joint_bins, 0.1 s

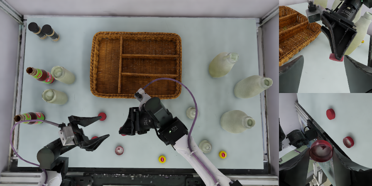R joints 38 102 70 -17 -42 50, 250 57 142, -2 83 -56, 7 -56 -83, 37. L joints -4 68 14 63 56 -25, 262 140 193, 50 -86 10, -84 -45 31, 70. Camera 302 1 1008, 11 0 -99, 1 -100 0

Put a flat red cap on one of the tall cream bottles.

127 129 128 135 124 136 79 128 132 128 134 130 125 209
